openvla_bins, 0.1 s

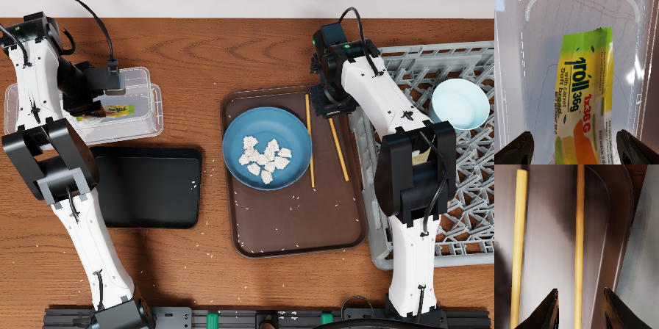R 196 -123 948, 10 23 97, 97 -22 -5, 26. L -336 -138 943, 21 29 93, 17 93 -33, 53. Camera 914, 0 -34 -94

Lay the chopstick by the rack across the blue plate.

128 128 128 128 128 128 72 128 128 128 128 128 128 145
